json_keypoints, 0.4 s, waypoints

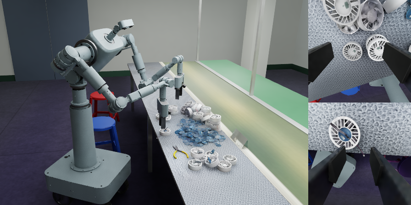R 468 -58 84, 0 0 -100, 52 -85 0, 43. L 448 421 135, -1 2 -100, 2 -100 -2, 88. Camera 999 -1675 866, -32 88 -34, 94 34 0
{"right": {"points": [468.6, -57.8, 204.5, 451.6, -30.8, 84.5, 484.7, -84.6, 84.4]}, "left": {"points": [449.6, 419.6, 255.1, 449.2, 367.5, 134.3, 447.1, 475.3, 136.0]}}

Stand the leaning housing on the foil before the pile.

{"right": {"points": [477.1, -122.4, 244.3, 460.8, -95.5, 124.3, 493.7, -149.2, 124.3]}, "left": {"points": [449.5, 419.5, 254.9, 449.0, 367.4, 134.1, 447.0, 475.2, 135.8]}}
